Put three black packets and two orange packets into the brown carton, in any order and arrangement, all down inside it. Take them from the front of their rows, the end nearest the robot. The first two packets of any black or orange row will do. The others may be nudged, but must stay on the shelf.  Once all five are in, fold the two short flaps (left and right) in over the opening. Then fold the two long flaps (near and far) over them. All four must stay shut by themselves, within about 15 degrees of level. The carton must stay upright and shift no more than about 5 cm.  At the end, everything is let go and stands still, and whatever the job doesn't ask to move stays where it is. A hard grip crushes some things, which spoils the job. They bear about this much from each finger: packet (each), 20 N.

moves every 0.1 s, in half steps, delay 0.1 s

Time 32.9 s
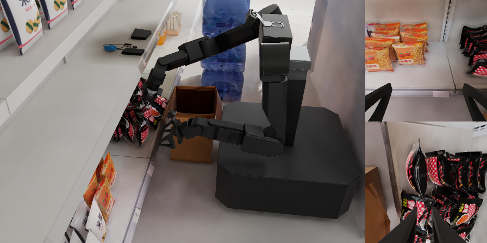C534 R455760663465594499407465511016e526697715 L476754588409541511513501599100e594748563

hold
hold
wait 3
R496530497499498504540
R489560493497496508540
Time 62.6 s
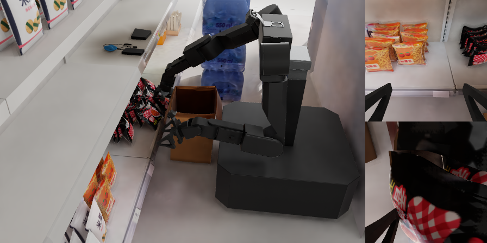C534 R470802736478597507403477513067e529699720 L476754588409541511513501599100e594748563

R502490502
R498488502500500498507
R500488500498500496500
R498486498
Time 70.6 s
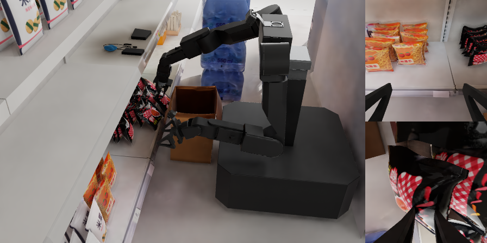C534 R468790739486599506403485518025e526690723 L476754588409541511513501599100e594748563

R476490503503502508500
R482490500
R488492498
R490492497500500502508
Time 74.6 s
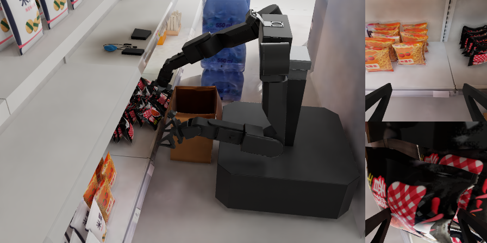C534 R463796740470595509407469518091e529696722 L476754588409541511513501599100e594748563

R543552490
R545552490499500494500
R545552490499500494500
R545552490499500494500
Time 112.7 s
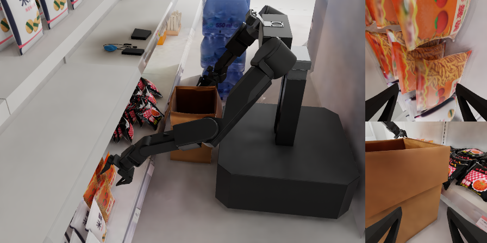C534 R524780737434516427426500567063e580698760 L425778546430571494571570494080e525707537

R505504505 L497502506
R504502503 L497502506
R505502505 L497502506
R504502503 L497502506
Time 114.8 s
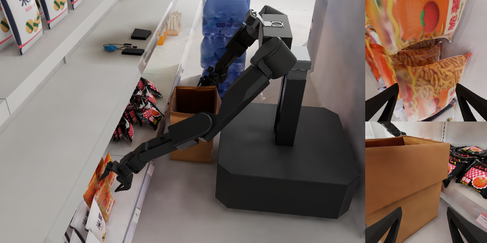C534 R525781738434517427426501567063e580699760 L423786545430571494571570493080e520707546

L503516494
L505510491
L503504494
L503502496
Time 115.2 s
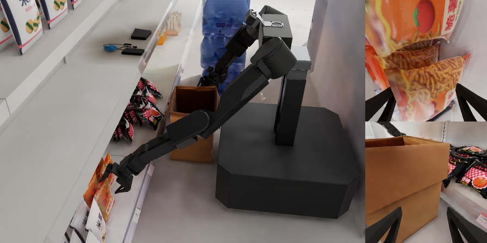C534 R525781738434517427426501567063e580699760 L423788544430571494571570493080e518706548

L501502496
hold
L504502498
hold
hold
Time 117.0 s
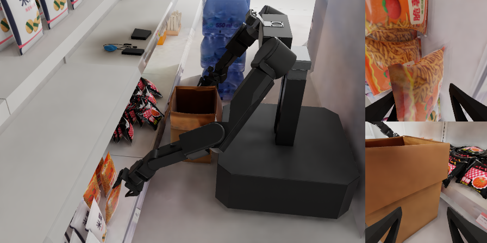C534 R525781738434517427426501567064e580699760 L437789539435576506575565492061e531709532

L513502478504502498495
L510506483504500498495
L509512479502500498495
L505514479502498498495
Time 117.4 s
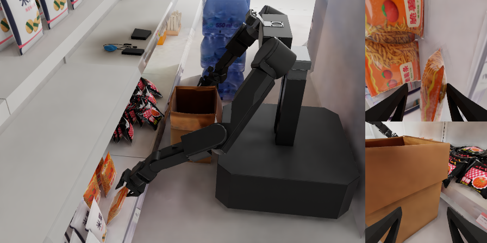C534 R525781737434517427426501567063e580699760 L438789539436576511575565491053e533709530

L505518475499496496495
L500516482498496498495
L489512495498498500495
L487508506500500500495
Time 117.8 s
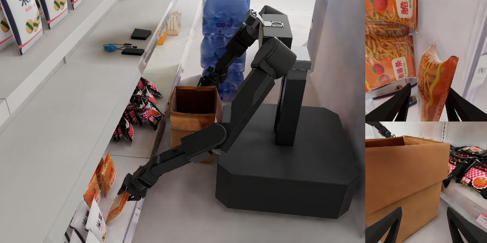C534 R525781737434517427426501567064e580699760 L440792535436576510576564492044e532709530

L489508505500500498495
L494506499500500498495
L494504497500498500495
L496500499500498500495
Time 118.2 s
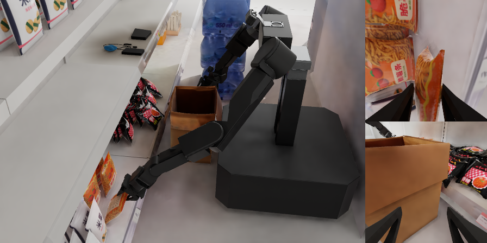C534 R525781737434517427426501567064e580699760 L439793535437576511576564492035e530708533

L496500502500498500495
L495498505500500500495
L495498505500500500495
L497496504500500500495
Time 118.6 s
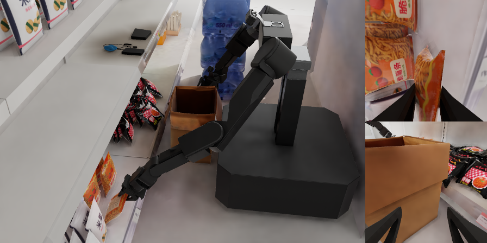C534 R525781737434517427426501567064e580699760 L439793535437577511576564492029e530708533

L498496502500500500495
L498498500500500502495
L500498498500500500495
L502500498500500500495
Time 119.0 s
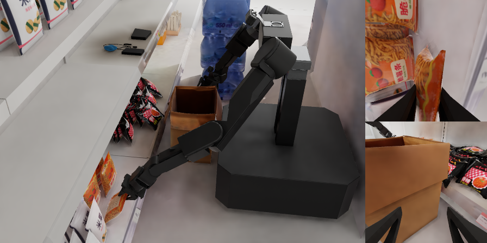C534 R525781737434517427426501567064e580699760 L438793536437577511576564492026e529708533

L500498498500500500508
L501500496
hold
hold
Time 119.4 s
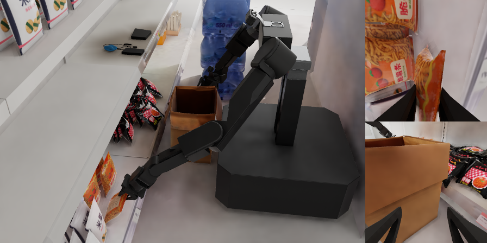C534 R525781737434517427426501567064e580699760 L438793536437577511576564492026e529708533

L500498498
L502496498
L502492500
L502488500
L499480496
L503480492
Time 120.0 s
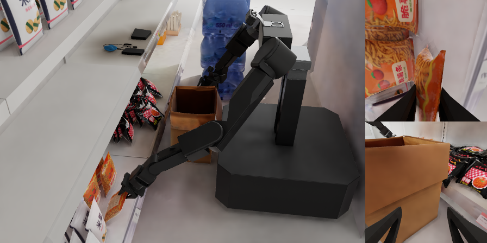C534 R525781737434517427426501567064e580699760 L438792537437577511577563491026e530708532

L505482491
L505482493
L504478498
L503474496
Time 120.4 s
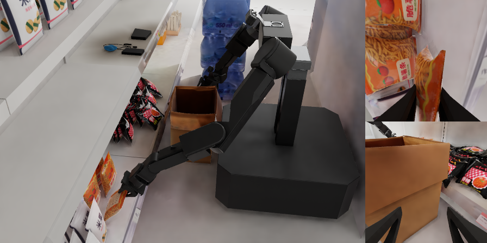C534 R525781737434517427426501567064e580699760 L439789536438577510577563492026e531707530

L503482496
L501490496
L503498496
L503498496
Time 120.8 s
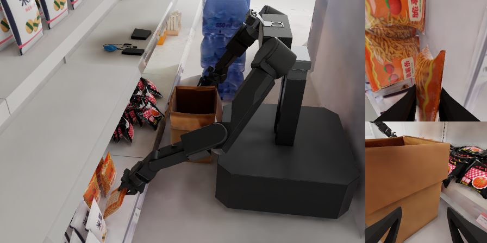C534 R525781737434517427426501567064e580699760 L438787536437577510577564491026e533707528

L503498496
L503498496
L503498496
L501498496
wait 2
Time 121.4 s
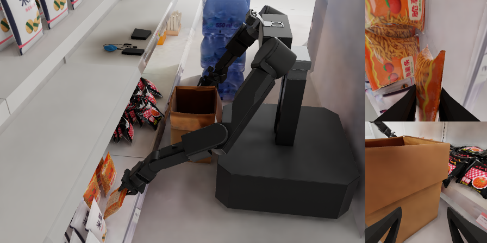C534 R525781737434517427426501567064e580699760 L439786536437577511576564492026e534706527

hold
L504476499
L510454499
L520430518500502500500
L531420540499504496500
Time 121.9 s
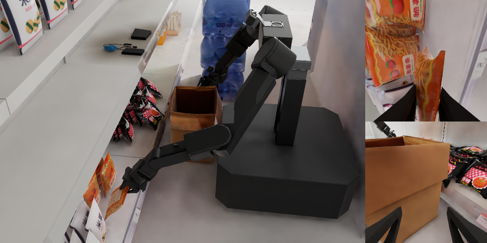C534 R525781737434517427426501567064e580699760 L442780534439579508579561494026e537705522

L537414568501508494500
L536412576503508494500
L534414574501508496500
L537420568501506494500
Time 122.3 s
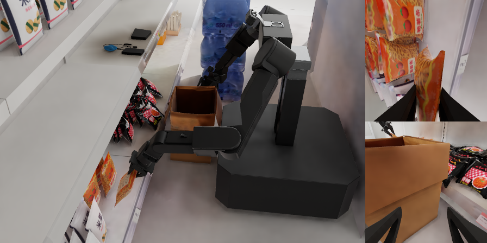C534 R525781737434517427426501567064e580699760 L451765546446584510584554493026e543703516

L543432571501506492500
L544436573501506494500
L542452573503504496500
L538464574503504496500
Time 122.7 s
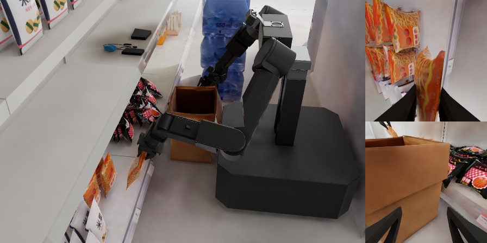C534 R525781737434517427426501567064e580699760 L461753555453588509587548492026e546705515

L532478577505506493500
L530482577503506494500
L534480574503502494500
L533484572505504493500
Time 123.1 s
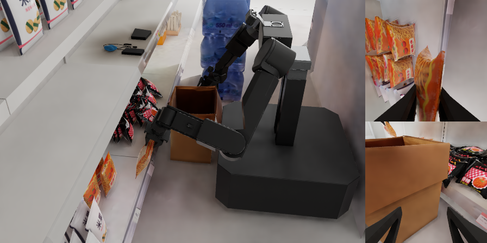C534 R525781737434517427426501567064e580699760 L468749565458590509590543492026e546708518

L536488574503506494500e487504512
L539486572501504492500e483492506
L539484566499506494500
L530472559500504498500
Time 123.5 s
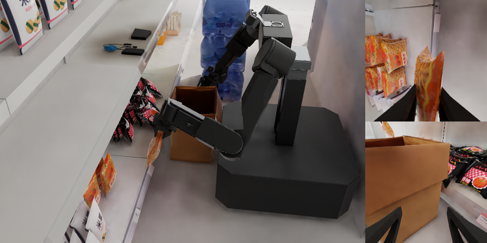C534 R525781737434517427426501567064e580699760 L476747578465593512593536492026e545710520

L533472566501504494500e466474504
L533476568499506494500e462468503
L534474558496508497500
L535474554499504494500
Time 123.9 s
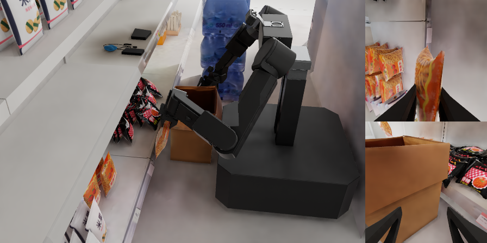C534 R525781737434517427426501567064e580699760 L484742590470595511595531492026e539706522

L536478560501504494500e463476513
L533476572501506496500e449456513
L539472570499508496500
L535474554498506496500
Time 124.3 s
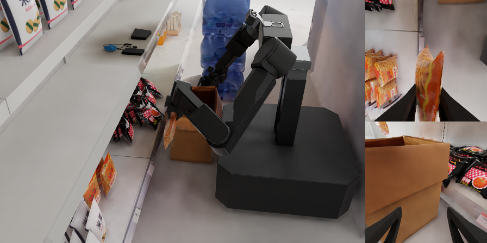C534 R525781737434517427426501567064e580699760 L492738601476596512597525493026e532700524

L538478558499506494500e446446521
L534478562499506494500
L532478558498508496500
L535484568499508494500e444462548
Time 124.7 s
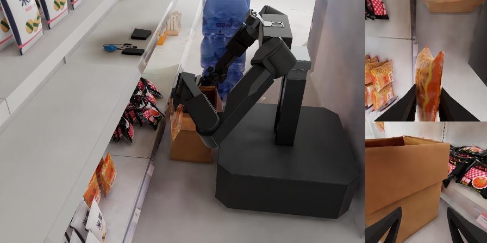C534 R525781737434517427426501567064e580699760 L498734610482598511598519493026e523692528

L538482580501508494500
L532482575502508498500
L534488576501508496500
L532490579501508494500e447470573
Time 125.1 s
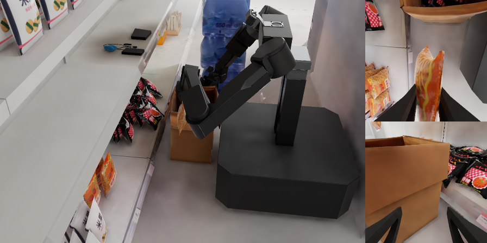C534 R525781737434517427426501567064e580699760 L504733620486598512599515493026e515687536

L528488575501508496500e451470573
L524488576499506496500
L526496577499506494500
L522498580501506496500e462480583
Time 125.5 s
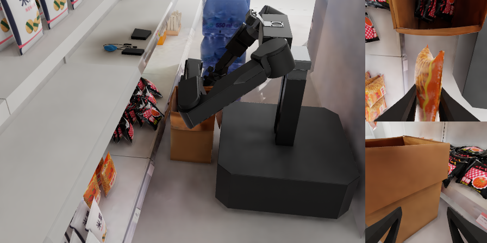C534 R525781737434517427426501567064e580699760 L511731635492599513599509489026e507683549

L516498577499502496500e462466583
L505498572496500499500
L510500575498502496500
L518504576497502494500e477474588
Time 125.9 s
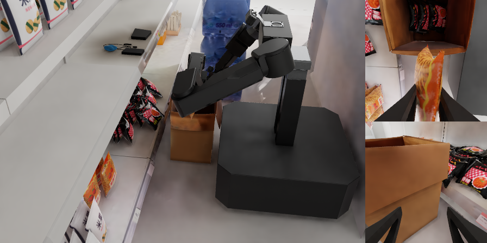C534 R525781737434517427426501567064e580699760 L516730648497599514599505488026e502680564

L514504577497500494500e479462589
L505500572498502500506
L510498577500500498500
L514504577497500494500e493468588
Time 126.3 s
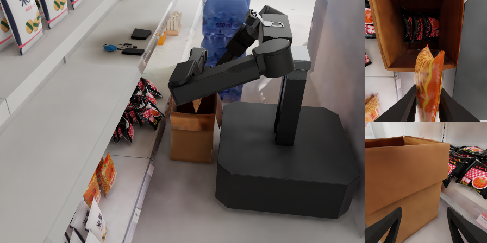C534 R525781737434517427426501567064e580699760 L520730661501599514599501488026e499677578

L516504577497500494500e493456590
L503500574496500502500
L506502578500498498500
L511508569499500496500e506470578
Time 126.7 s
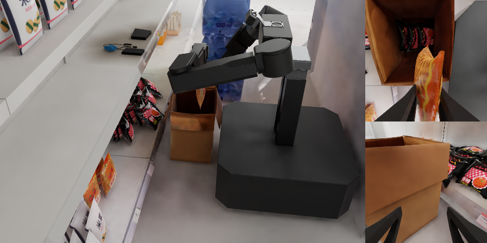C534 R525781737434517427426501567064e580699760 L524730674506599513599496487026e499673592

L509532557e507476570
L493554543495500505500
L490542530
L494552517
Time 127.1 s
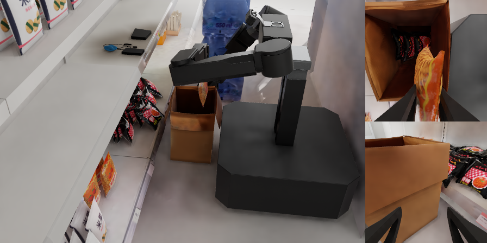C534 R525781737434517427426501567064e580699760 L527737682510599513599492487026e500672601

L495566511e509516525
L495576509e511522525
L497576506497500504500
L498576512
